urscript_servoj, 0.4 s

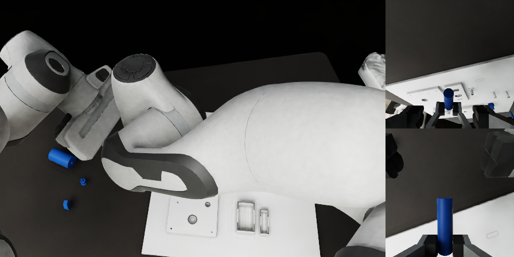R joints 14 18 15 -118 -7 135 23, 519 32 88, 1 0 -100, 82 -58 1, 13. L joints 4 26 -10 -102 -35 101 0, 558 88 117, -40 -58 -71, 82 -57 0, 49. Camera 143 7 765, 53 -9 -85, -18 -98 0
servoj([0.2449, 0.3119, 0.2569, -2.0596, -0.1241, 2.3633, 0.4096]) # right
rq_move(211) # right
servoj([0.0658, 0.4595, -0.1665, -1.7842, -0.6066, 1.7616, -0.0022]) # left
rq_move(96) # left

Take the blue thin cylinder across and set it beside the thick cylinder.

rq_move(255) # right
servoj([0.0424, 0.4634, -0.1719, -1.8267, -0.6240, 1.8059, 0.0030]) # left
rq_move(148) # left
